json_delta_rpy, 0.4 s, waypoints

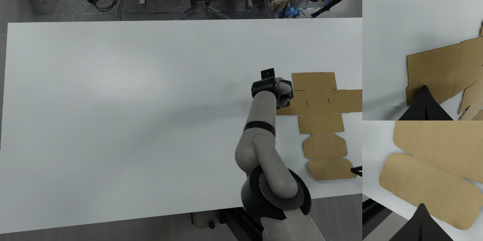R 203 -252 84, 2 37 -93, 30 -89 -35, 0. L 469 -36 12, 1 -58 -81, 0 -81 59, 0. Camera 347 381 624, 12 -8 -99, -7 -100 7

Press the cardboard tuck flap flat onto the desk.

{"right": {"position": {"x": -6.6, "y": 7.8, "z": -6.0}, "rotation": {"roll": -0.5, "pitch": 0.0, "yaw": 0.5}}, "left": {"position": {"x": -2.9, "y": -0.7, "z": -4.0}, "rotation": {"roll": -0.4, "pitch": 0.3, "yaw": -0.1}}}
